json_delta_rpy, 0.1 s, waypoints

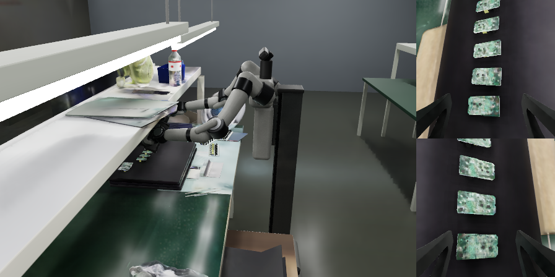R 612 -169 116, 30 64 -71, 93 -4 36, 64. L 587 91 143, 29 -70 -65, -93 -4 -37, 73. Camera 30 1851 855, 12 -93 -34, -99 -13 0

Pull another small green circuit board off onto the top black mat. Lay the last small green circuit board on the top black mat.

{"right": {"position": {"x": -36.4, "y": -11.0, "z": 22.8}, "rotation": {"roll": -0.7, "pitch": 1.3, "yaw": -0.6}, "grip": 0.88}, "left": {"position": {"x": -57.8, "y": 3.8, "z": 17.6}, "rotation": {"roll": 1.4, "pitch": 1.8, "yaw": 0.7}, "grip": 0.97}}
